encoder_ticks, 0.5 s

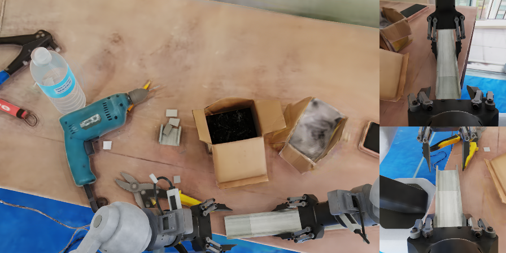R joints -150 4 75 116 23 5 -46, 202 -239 16, -1 62 -79, 100 1 -1, 50. L joints 72 -75 6 -125 39 39 69, 200 -139 42, 1 -72 -69, -100 -1 0, 73. Camera 117 -39 992, 32 -3 -95, -8 -100 0
339,2093,2899,3372,2309,2102,1526,50,2871,1191,2113,631,2491,2496,2831,73

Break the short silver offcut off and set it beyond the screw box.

339,2093,2899,3372,2309,2102,1526,10,2877,1157,2126,673,2513,2473,2814,68
